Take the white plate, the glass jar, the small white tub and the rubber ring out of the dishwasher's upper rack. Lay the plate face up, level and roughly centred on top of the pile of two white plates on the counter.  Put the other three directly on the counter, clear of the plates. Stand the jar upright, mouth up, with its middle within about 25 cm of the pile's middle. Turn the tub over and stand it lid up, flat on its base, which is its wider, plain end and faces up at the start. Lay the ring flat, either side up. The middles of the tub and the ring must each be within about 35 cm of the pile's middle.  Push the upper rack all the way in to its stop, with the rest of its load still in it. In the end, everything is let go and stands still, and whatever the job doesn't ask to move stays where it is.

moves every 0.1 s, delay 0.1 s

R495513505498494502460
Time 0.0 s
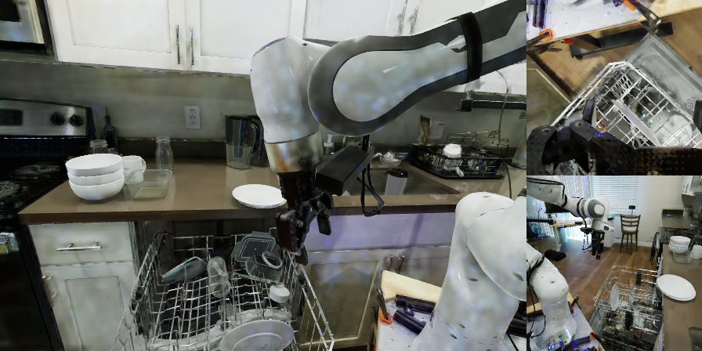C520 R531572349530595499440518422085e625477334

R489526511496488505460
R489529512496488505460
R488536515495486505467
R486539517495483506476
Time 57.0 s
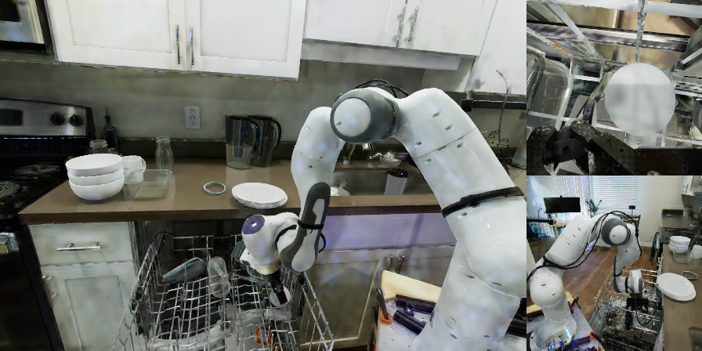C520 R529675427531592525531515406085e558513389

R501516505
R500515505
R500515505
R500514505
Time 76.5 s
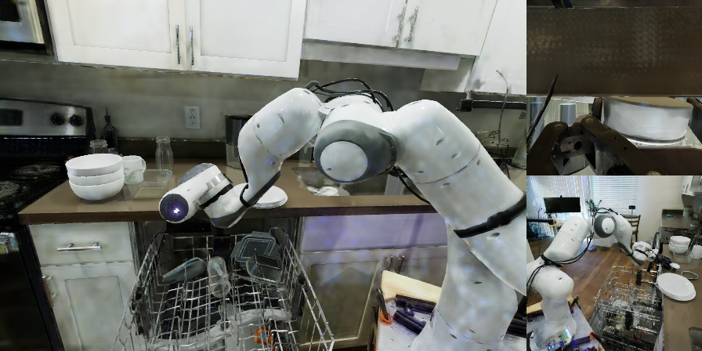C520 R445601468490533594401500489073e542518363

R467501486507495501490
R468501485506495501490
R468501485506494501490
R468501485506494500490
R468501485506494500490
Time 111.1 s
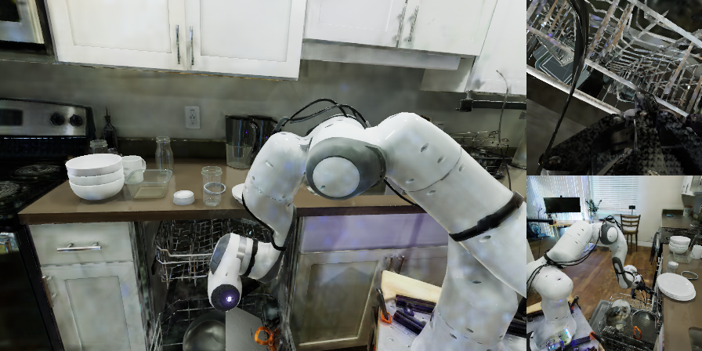C520 R473654449484539591417545466000e538527365

R501499536
R501498534
R502499531
R502499529
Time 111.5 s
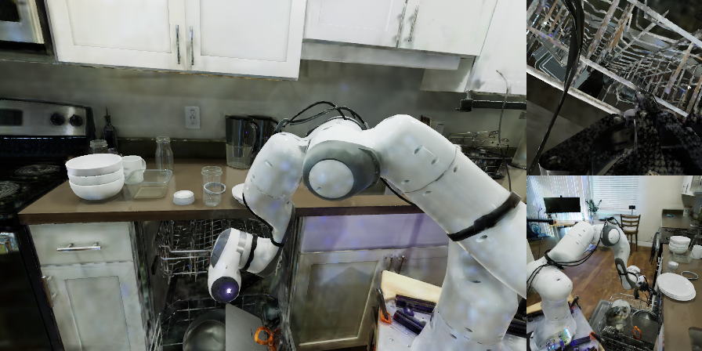C520 R472654455484539591417545466000e538529367

R502499528
R502499526
R502499526
R503499525
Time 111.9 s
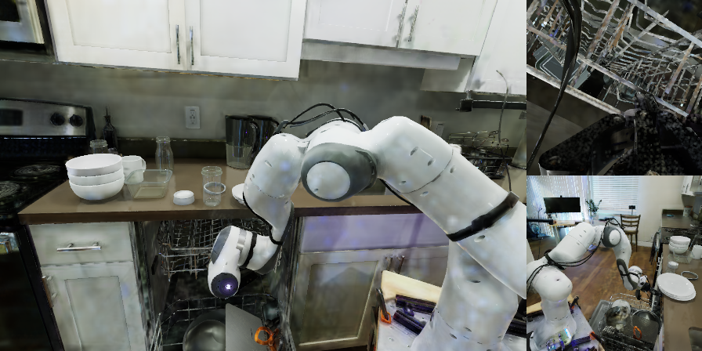C520 R471654458485539591417545467000e538530369

R503499524
R503499523
R503499521
R504499519
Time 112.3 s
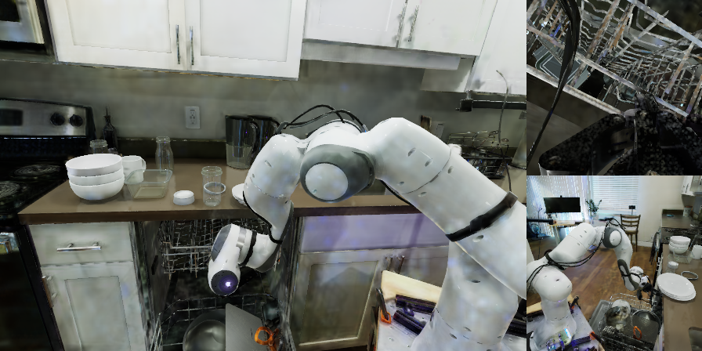C520 R471654460485539591417545467000e538531369

R504499517
R504499516
R504499515
R504499515
R504499515
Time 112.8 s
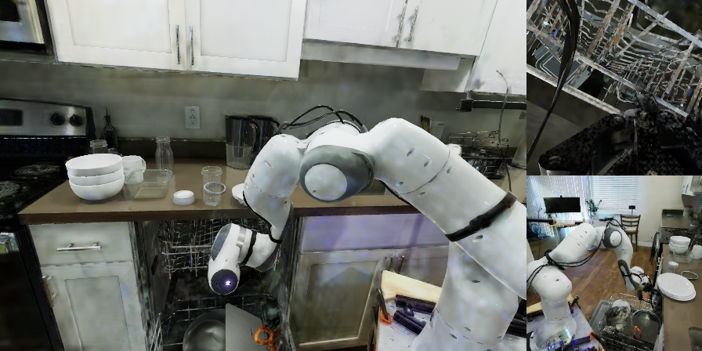C520 R471654461485539591417545467000e538531370

R505499513
R505499511
R505499509
R504499506
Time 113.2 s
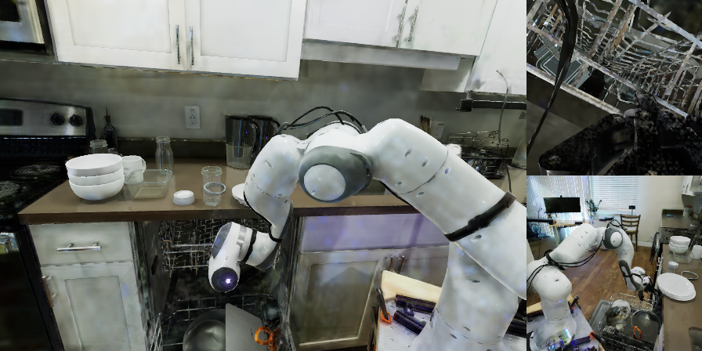C520 R471654463485539591418546467000e538532371

R503499504
R502499503
R502499502
R502499502
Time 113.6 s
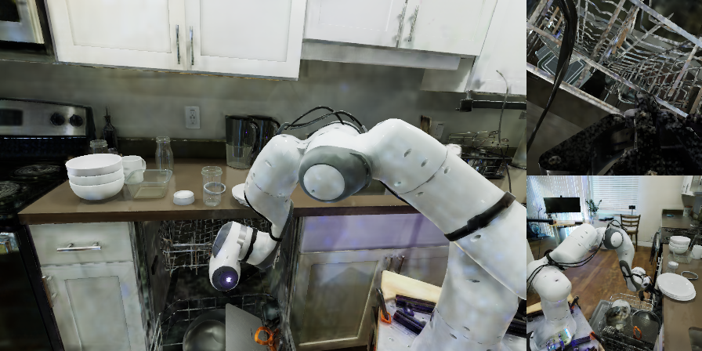C520 R472654464485539591418546467000e538532372

R502499501
R502499501
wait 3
R500499501
R500499503
R500499504
R500499505
R499499506
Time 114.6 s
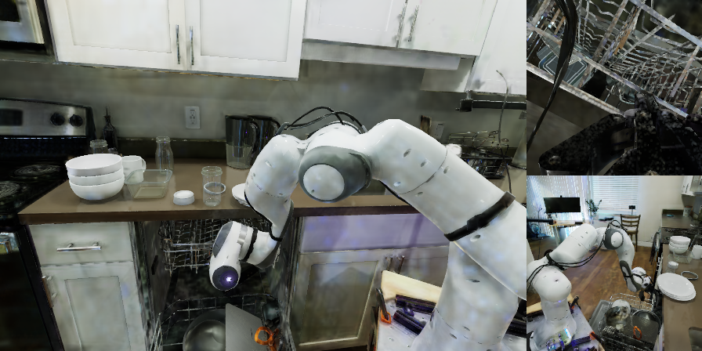C520 R472654465486538591418547468000e538532372

R499499506
R498499505
R499499504
R499499504
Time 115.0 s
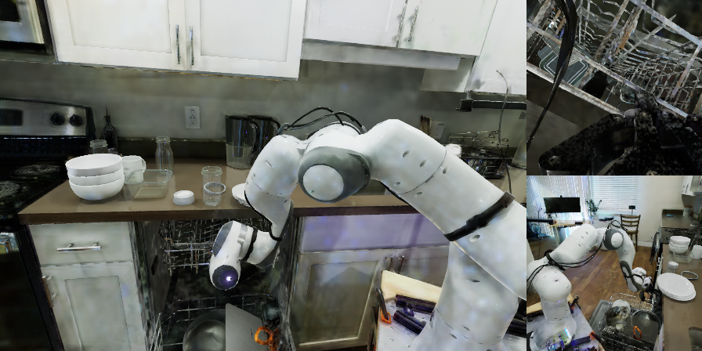C520 R472654465486538591418547468000e538532372

R499499504
R499499504
R499499504
R499499504
R499499504
R499499504
R499499504
R499499504
R499499504
R499499504
R499498499
R500497495
R501496491
R501495488
R502494486
R502494483
R503493480
R502493478
R501493478
R500493478
R499493478
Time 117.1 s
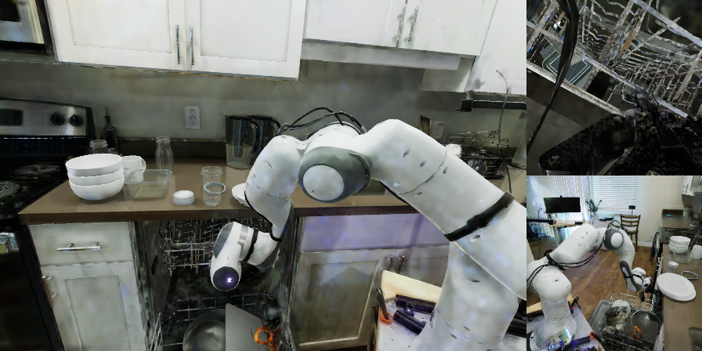C520 R473654465487537592418548469000e538532372

R499493478
R498493478
R498493478
R499494480
R501496486
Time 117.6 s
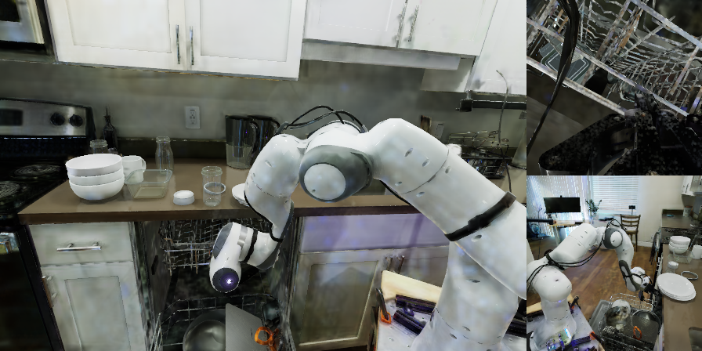C520 R472652462485537592418548468000e538531370

R503498493
R503500499
R502501502
R500502503
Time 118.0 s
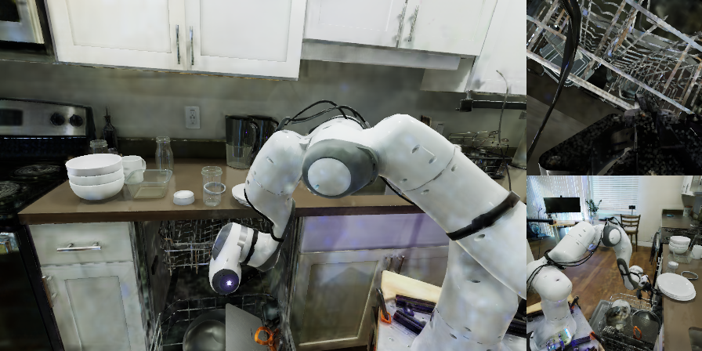C520 R473651459486538591418547468000e539528369

R499502503
R499502503
R499502502
R498502502
R498502501
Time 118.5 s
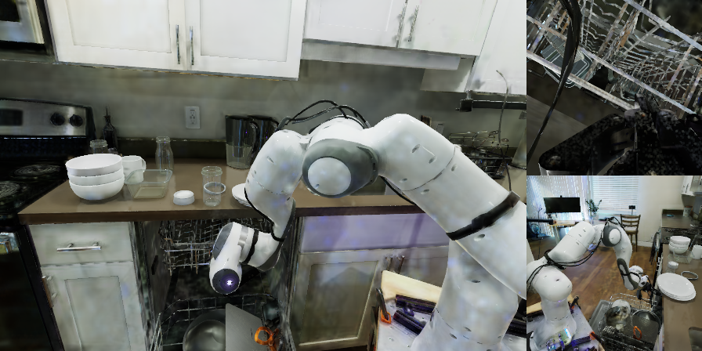C520 R474651460486538592418547468000e539528369

R497502501
R497502500
R497502500
R497502500
R498502501
R499502501
R502489483500500500540
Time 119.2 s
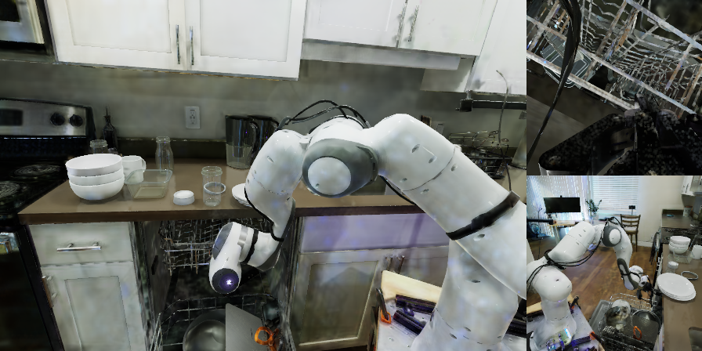C520 R473651460486538591417546468000e539528369

R505476464500500500540
R509462447501500500540
R515449436501500499540
R517456450501500499540
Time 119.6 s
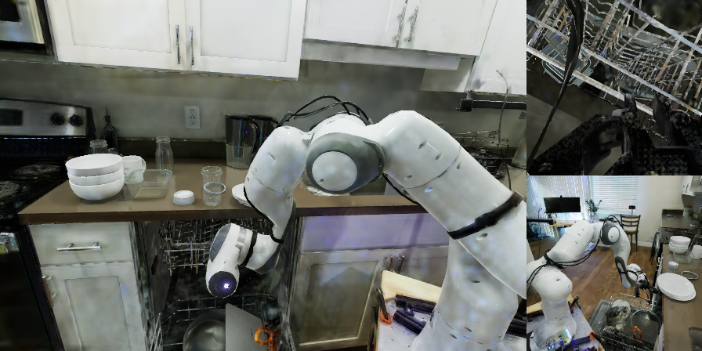C520 R471647450485538591417545468028e540524365

R518467468501500498540
R519479486501500498540
R517488496500501497540
R514492498500501498531
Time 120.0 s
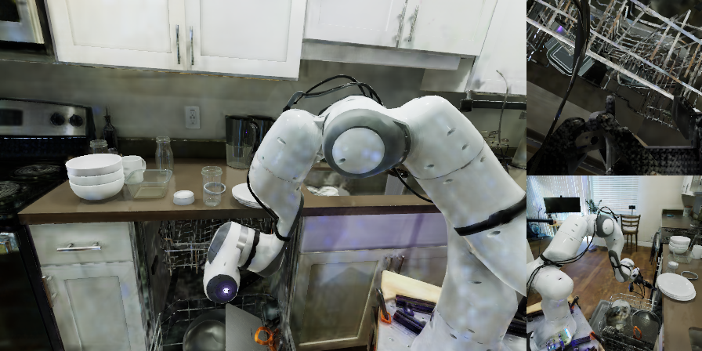C520 R473640442485538591417545468061e543516361

R511492499501500498523
R509492499501500498514
R505493499501500499506
R502495499
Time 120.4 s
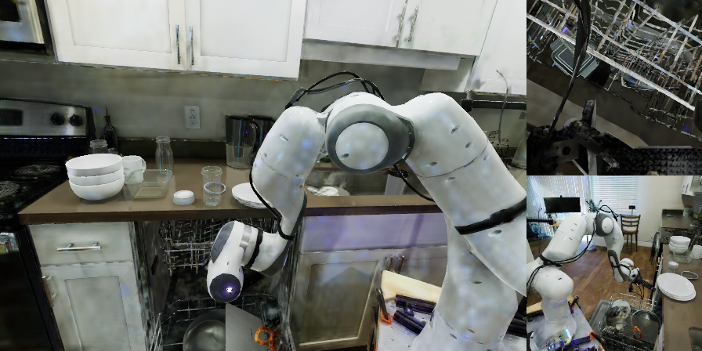C520 R476639442486538592417546469085e544514360

R499497498
R498499499
R498501499
R499501500
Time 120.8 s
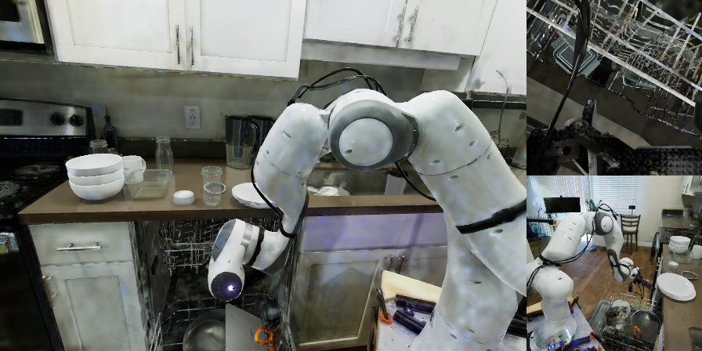C520 R476638442486537592417547468085e544513360

R499502500
R499502501
R499502501
R499502501
R499502501
R499502500
R499502500
R499502500
R499502500
R499502500
R499502501
R498501501
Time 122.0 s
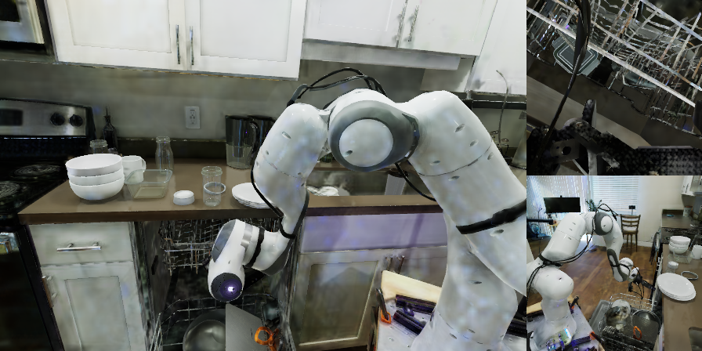C520 R476638442486537592417547469085e544513360

R498501501
R498500501
R498500501
hold
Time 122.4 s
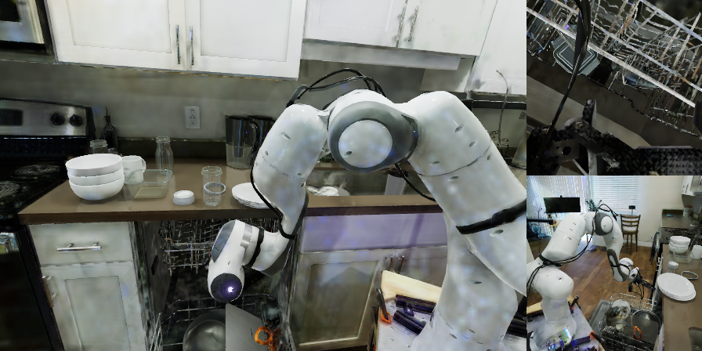C520 R476638442486537592417547469085e544514360

done
